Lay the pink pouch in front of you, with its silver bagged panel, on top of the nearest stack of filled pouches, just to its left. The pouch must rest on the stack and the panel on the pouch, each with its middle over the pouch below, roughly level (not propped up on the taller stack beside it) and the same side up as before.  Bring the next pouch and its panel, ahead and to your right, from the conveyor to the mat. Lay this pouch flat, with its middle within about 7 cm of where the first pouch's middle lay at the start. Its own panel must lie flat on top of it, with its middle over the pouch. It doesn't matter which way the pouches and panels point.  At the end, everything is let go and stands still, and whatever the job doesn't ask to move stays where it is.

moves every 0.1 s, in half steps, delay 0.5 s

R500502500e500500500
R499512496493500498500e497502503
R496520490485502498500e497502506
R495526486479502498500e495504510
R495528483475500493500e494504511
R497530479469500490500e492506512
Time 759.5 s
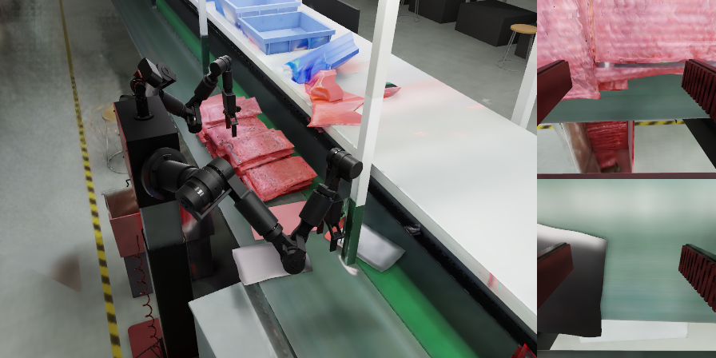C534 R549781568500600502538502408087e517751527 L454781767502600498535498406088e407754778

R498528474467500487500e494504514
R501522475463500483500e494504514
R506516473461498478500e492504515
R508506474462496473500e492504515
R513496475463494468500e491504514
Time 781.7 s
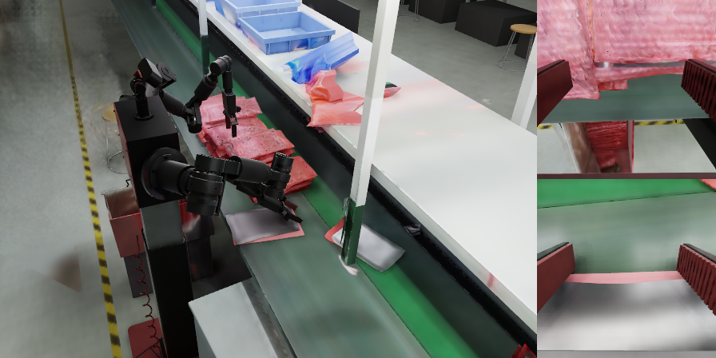C534 R533822658578561515519499402084e504732586 L454781767502600498535498406088e407754778

R468508486
R468506486
R475506490
R489458497503500489500
R499410501507502472500
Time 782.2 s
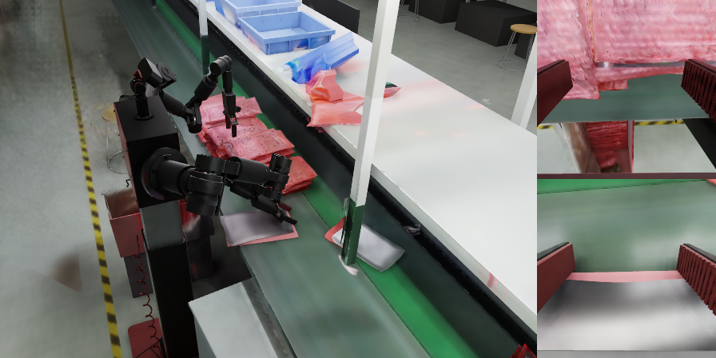C534 R527822655578561515519499402084e503733586 L454781767502600498535498406088e407754778

R498434504504500480500e485498513
R496480504e496506498
hold
hold
hold
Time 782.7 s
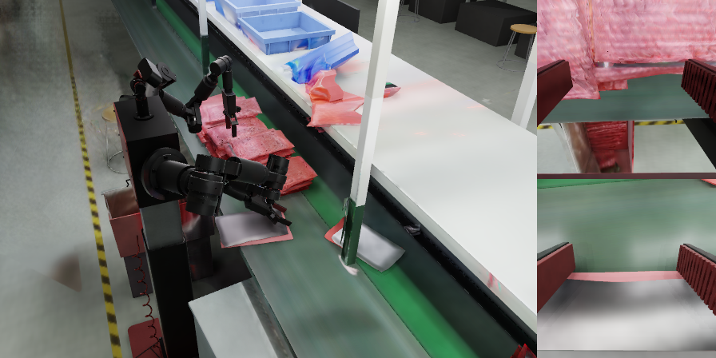C534 R522814652583554515518500402084e501734587 L454781767502600498535498406088e407754778

hold
R500498500497496497500e501502499
R499494496492486491500e503504494
R496490493485476484500e506508489
R489484488477466475500e506512486
R478480485473456468500e507516481
R466478480469450463500e511518476
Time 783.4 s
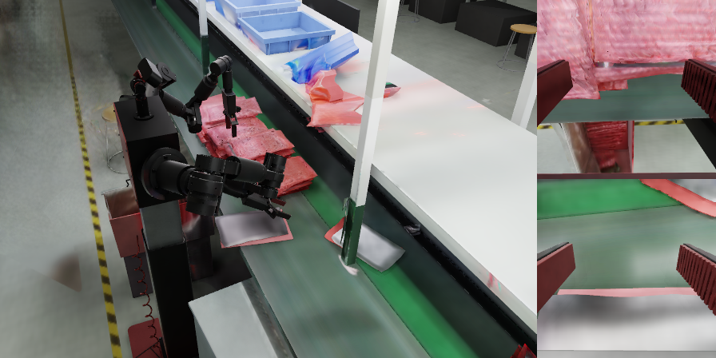C534 R521811653584552517520500402084e500734588 L454781767502600498535498406088e407754778

R452478474467446460500e513518472
R436478468467442460500e514518471
R423478459467440460500e516518470
R416478449469442463500e513518469
R412480442472446466500e513516472
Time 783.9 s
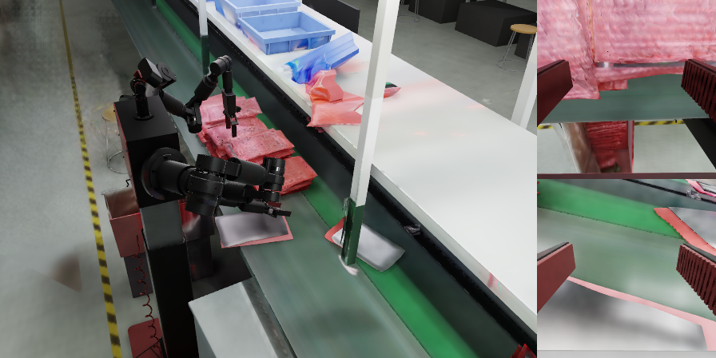C534 R516806649586534539550466420084e502737584 L454781767502600498535498406088e407754778

R413480433475450469500e510516472
R417480429476454473500e510514475
R424478431480460478500e508512476
R437480436484466482500e507510481
R450482445486472488500e506508483
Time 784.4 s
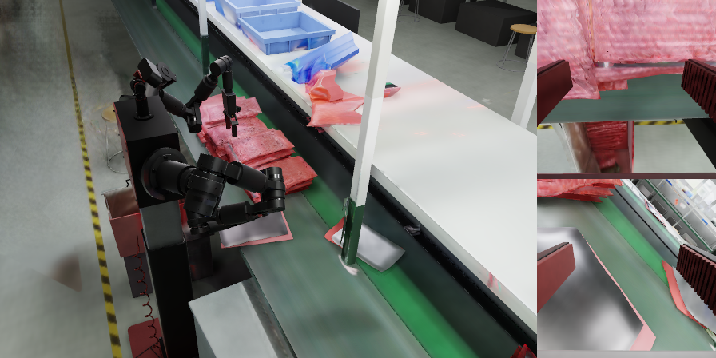C534 R498800639569523568561431461084e504741577 L454781767502600498535498406088e407754778

R465486459490480492500e506504489
R480492475494488497500e502504493
R492498488e500502497
R497500497
hold
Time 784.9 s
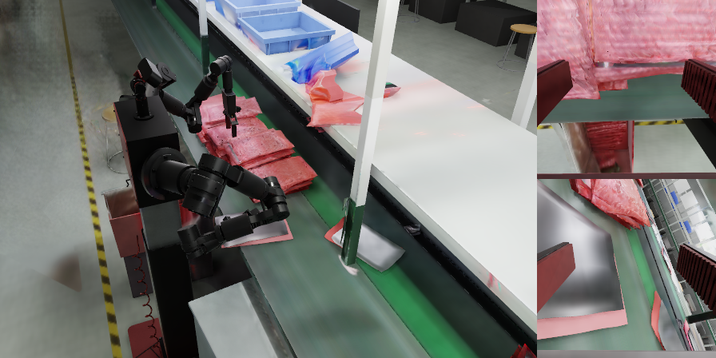C534 R481795623548524584552415495084e506744572 L454781767502600498535498406088e407754778

hold
hold
R496502496500500497500e494508497
R486510488498500491500e484524488
R473520476494500487500e471542477
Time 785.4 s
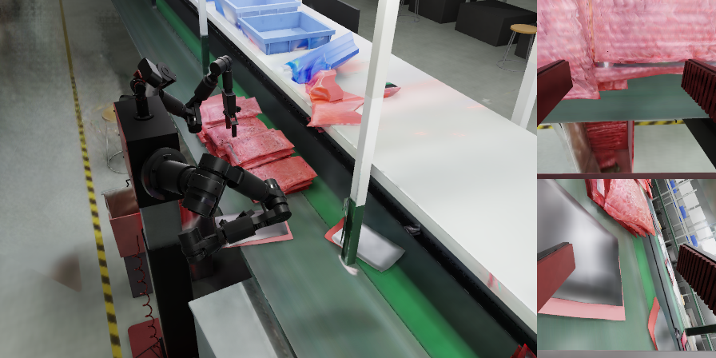C534 R478794620544526586551414500084e506746570 L454781767502600498535498406088e407754778

R458526465491500484500e456558467
R447530456487502480500e444568456
R440530449487502477500e433572447
R436528442486504478500e425570444
R435522440486504478500e422562444
R439514445485504481500e425552447
R447508451488504484500e434540451
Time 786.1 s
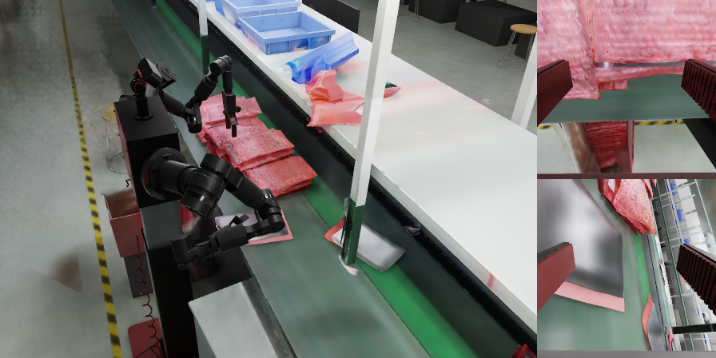C534 R470800612548525584535407508084e497757563 L454781767502600498535498406088e407754778

R459506461489504488500e447528462
R473504476493502493500e466516477
R488500489e486506491
R497500497
hold
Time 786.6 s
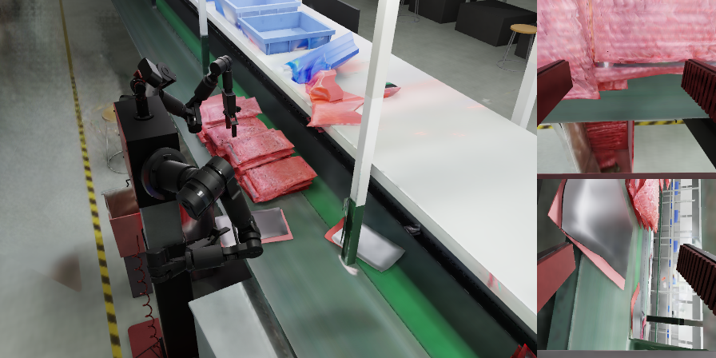C534 R456804598556525579517403519084e482769552 L454781767502600498535498406088e407754778

hold
hold
R501508507501500499500
R503518516506500497500
R503522519506500495500e505504461
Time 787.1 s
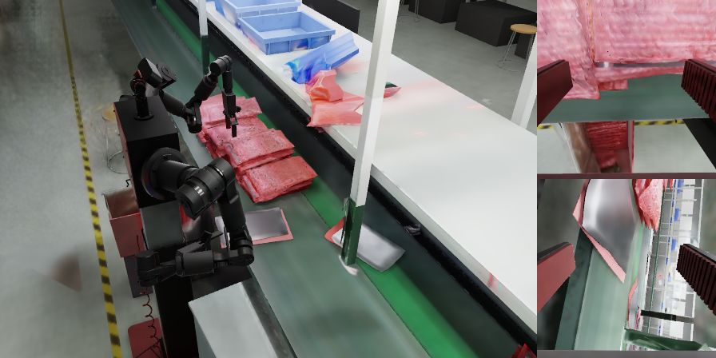C534 R453804596557526578515403521084e477772547 L454781767502600498535498406088e407754778

R503522519506500495500e507506451
R506522513506502495500
R506522513506502495500
R505522517506500495500
R503522519506500495500e496504471
R503522519506500495500e493504466
R506522513504500496500
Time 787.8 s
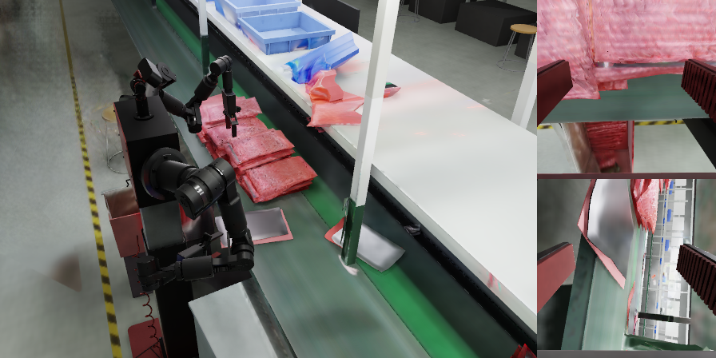C534 R454809600558519579511402516084e477773542 L454781767502600498535498406088e407754778

R509522513506500495485
R511522515507500493485
R511522515507500493488e486504478
R509520516507500493500e483504475
R511518509506502495500
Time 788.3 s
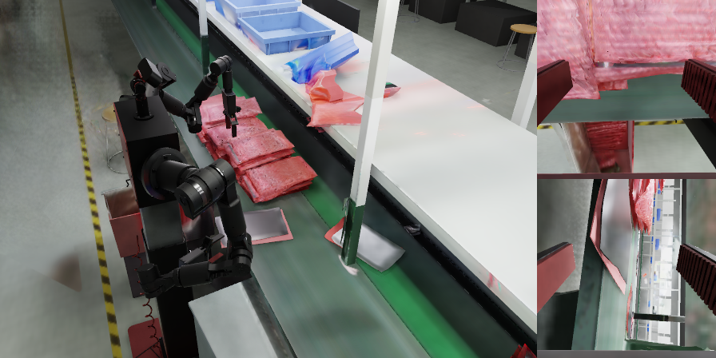C534 R455815605558512580507401509083e475774537 L454781767502600498535498406088e407754778

R512512513504502496474
R515508519503500497474
R516508523503500497481
R517506525504500496500e499500490
R513504518504500496505e497500484
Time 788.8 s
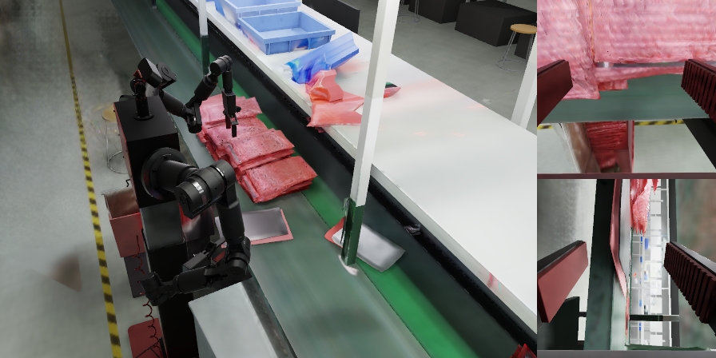C534 R458820608559504581502400503067e472774535 L454781767502600498535498406088e407754778

R508504506501500499460
R503502500500500500460
R500500500500500500471
R500500500500500500490
R500500500500500500491
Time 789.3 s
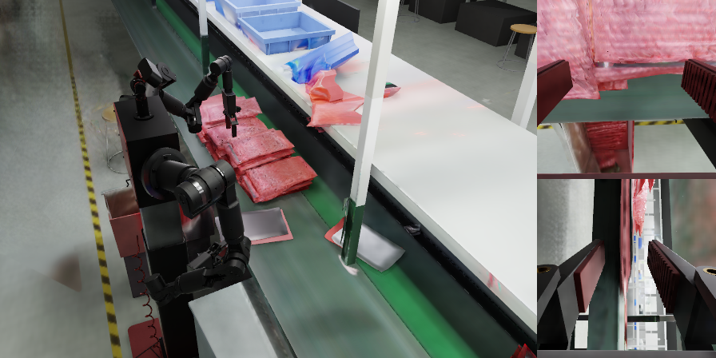C534 R461821614559500581500400500034e471775535 L454781767502600498535498406088e407754778

R500500500500500500491
R500482500
R500464500
R532444520
R566430540
R581424548e598462522
R581424548e594456520
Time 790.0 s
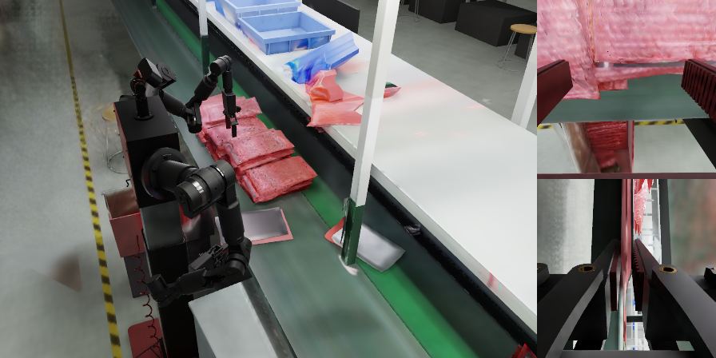C534 R461821614559500581500400500009e474774535 L454781767502600498535498406088e407754778

R581424548
R581424548
R549452531
R518482511
hold
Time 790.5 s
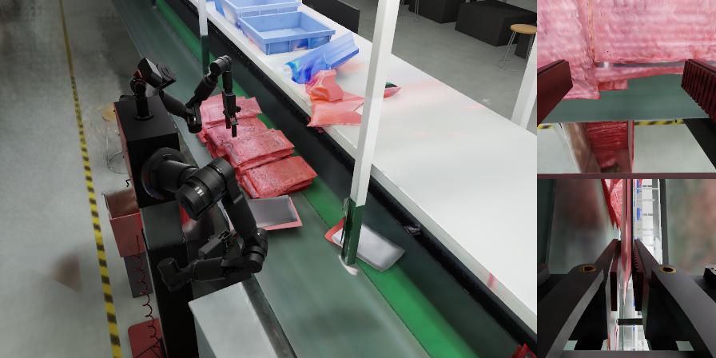C534 R475804623559501581501400500009e489767538 L454781767502600498535498406088e407754778

hold
hold
hold
R504502526499498499492e502496511
R512510591494496497492e508486541
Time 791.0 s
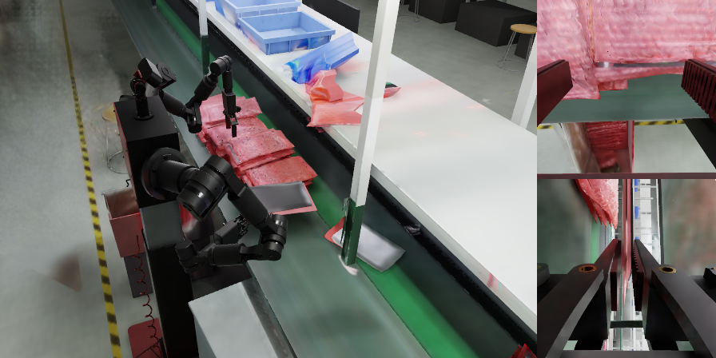C534 R485795629559500581500400500009e502759543 L454781767502600498535498406088e407754778

R526512666492494497492e512472578
R532500714493492501492e512458603
R527484718494490508492e510450604
R517470692497490511492e507450591
R508470625500494508492e501464561
R502482552e497486527
R499494511
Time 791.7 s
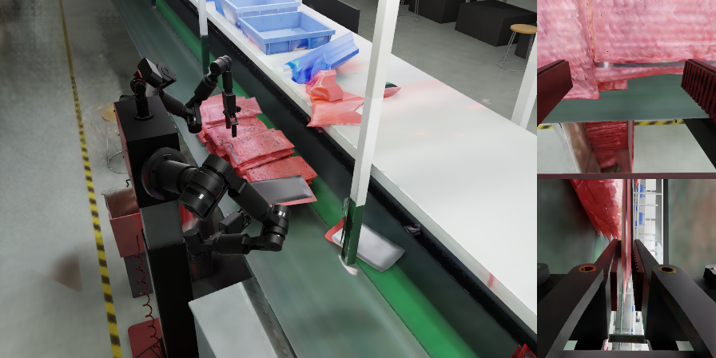C534 R489798658555505583500400506009e504755553 L454781767502600498535498406088e407754778

hold
hold
hold
R503510503491500505514
R504520504482500510514
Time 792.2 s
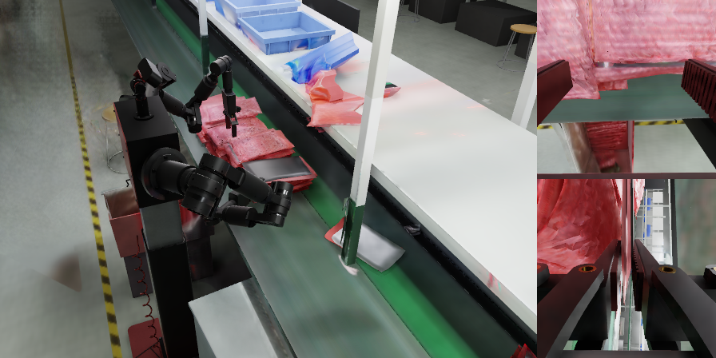C534 R492793684551509586505400508009e505747568 L454781767502600498535498406088e407754778

R505522509477500516531
R508522512472500517522
R509518516471502518526
R510518518471502518516
R506508513484500512510
R504506504484500512500
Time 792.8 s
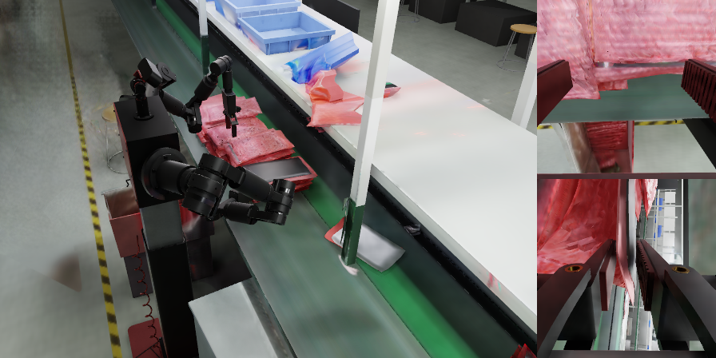C534 R492797685550522584511402519026e507744569 L454781767502600498535498406088e407754778

R500516500477500516500
R495510491485502511500
R491498481
R486500475
R483502475
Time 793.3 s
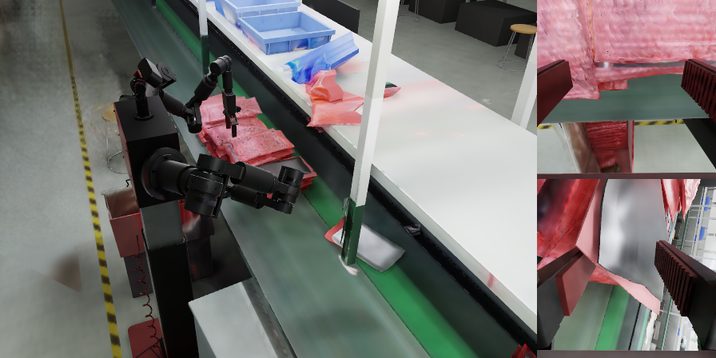C534 R493802688546546576523411540052e512736572 L454781767502600498535498406088e407754778

R487500480
R487502480
R486502475
R484502474
R483502475e503492503
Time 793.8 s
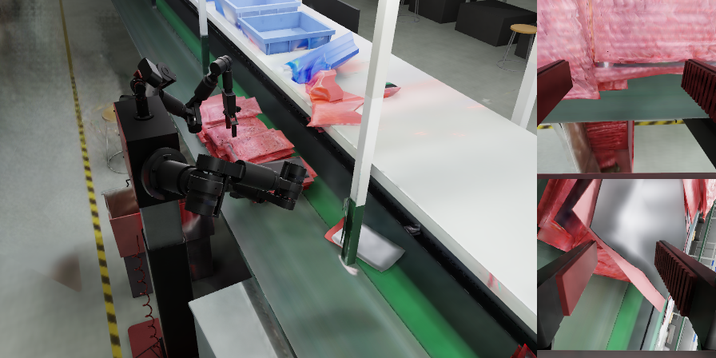C534 R491802684544552573527415545052e514733572 L454781767502600498535498406088e407754778

R487502480e504490504
R515468460513498491474
R537438434528498486474
R551432419531500480460
R548430419531500480475e532486452
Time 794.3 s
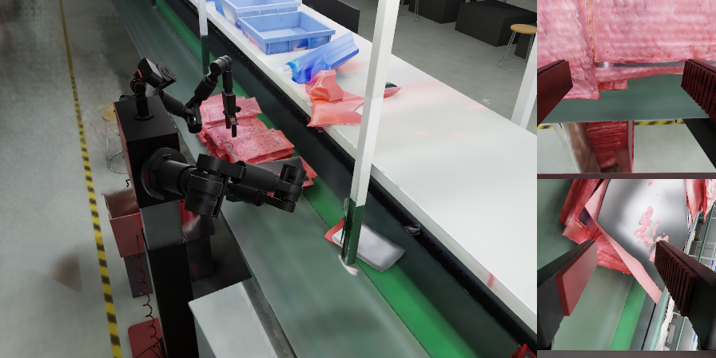C534 R488802678544553573527415545052e515734570 L454781767502600498535498406088e407754778

R526462452516500488488e518486478
R508490485503498494500
hold
hold
hold
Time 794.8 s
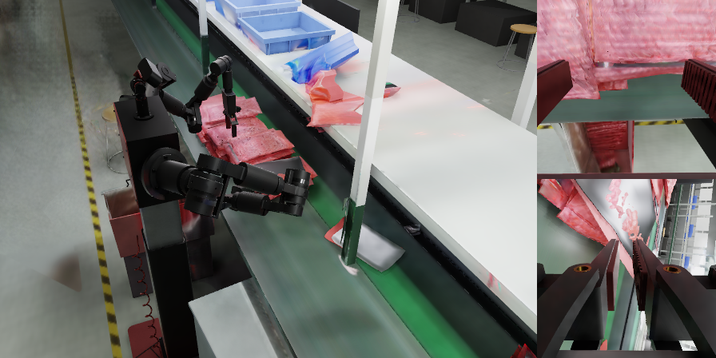C534 R496787662549529582516404524000e520733562 L454781767502600498535498406088e407754778

hold
R530520500496506501500e505500490
R614564494489520502500e516494467
R718606476481538506500e529484436
R795622438478552512500e535476414
R694570449488534508500e521484443
R691552427492536510500e518482446
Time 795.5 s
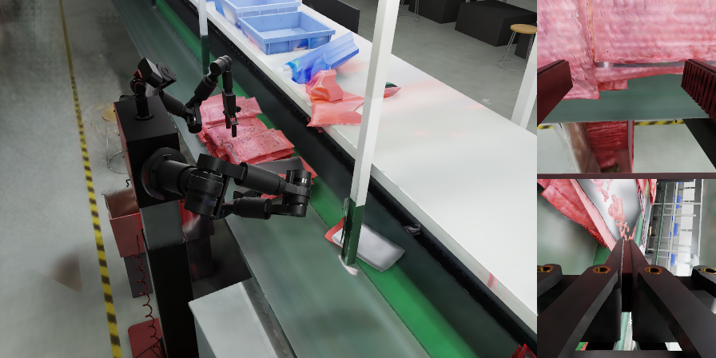C534 R502790661551529581516404525000e523730556 L454781767502600498535498406088e407754778

R713558410495540515500e519478440
R689538410497536508500e514480450
R580510457500516503500e505492479
R515504492
hold
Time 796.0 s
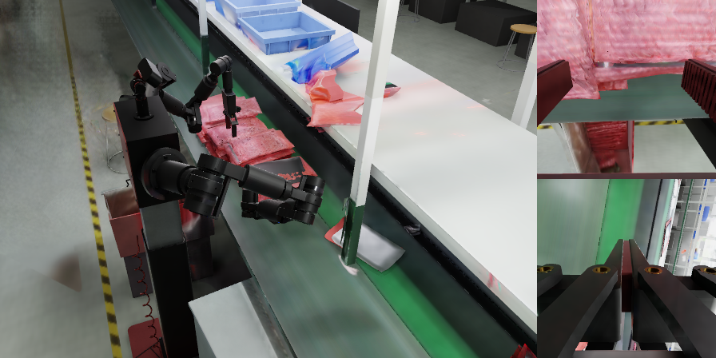C534 R549811652568543559532410529000e528727545 L454781767502600498535498406088e407754778

hold
hold
R501500499
R503502497
R503502497
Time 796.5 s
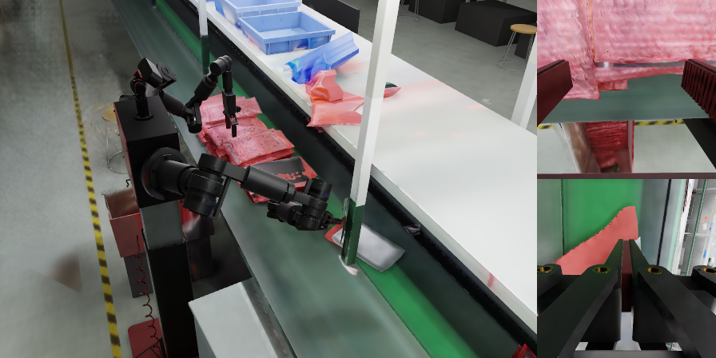C534 R574815640575546546540411524000e530724538 L454781767502600498535498406088e407754778

R503502497
R501504499
R500504500
R500504500
R500506500
R501506499
R500506500
R500506500
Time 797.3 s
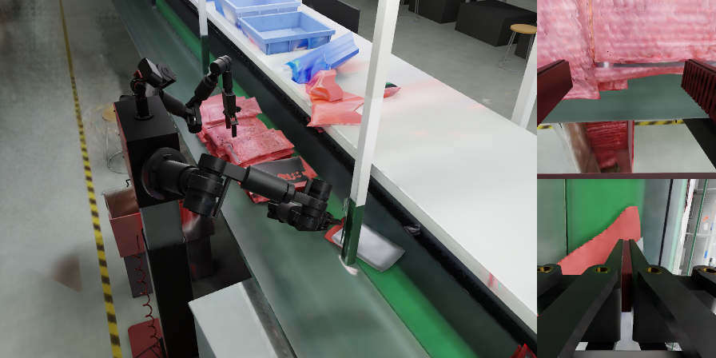C534 R574816639576547546540412524000e530725538 L454781767502600498535498406088e407754778

R500504500
R500504500
R500504500
R500506500
R500506500
